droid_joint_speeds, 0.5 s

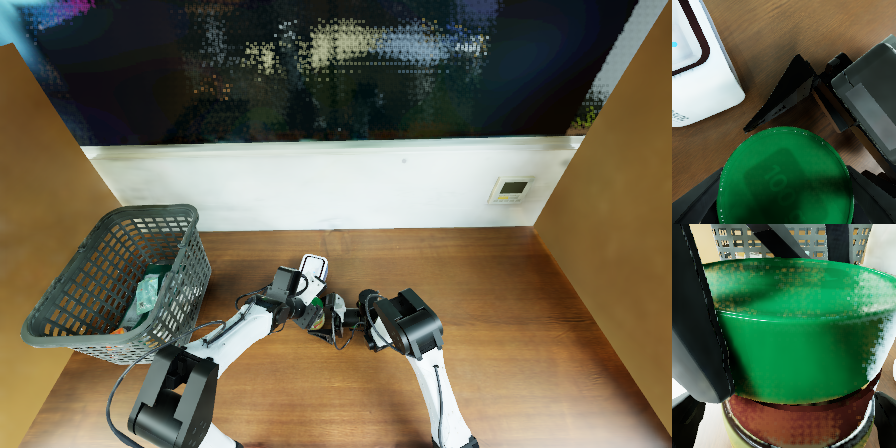R joints 23 140 57 70 -61 -10, 367 75 40, 8 99 -10, 100 -8 -1, 90. L joints -21 93 57 -20 11 16, 366 78 102, 43 -37 -82, -64 -77 1, 67. Camera -48 -7 894, 69 1 -73, 0 -100 -2

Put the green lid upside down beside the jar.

[-0.23, -0.20, -0.22, -0.04, -0.19, -0.07, 0.09, 0.41, -0.05, 0.05, 0.08, 0.66, -0.08, 0.48]
